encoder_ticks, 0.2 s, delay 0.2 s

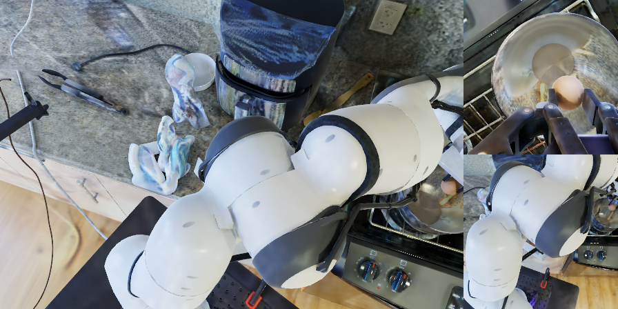R joints -17 22 -16 -95 6 116 -19, 565 -340 202, 0 0 -100, 27 96 0, 33. Camera 9 -141 1040, 35 25 -90, 59 -81 0
1854,2294,1864,965,2116,3369,1827,33

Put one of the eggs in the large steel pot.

1846,2308,1867,974,2118,3372,1826,32
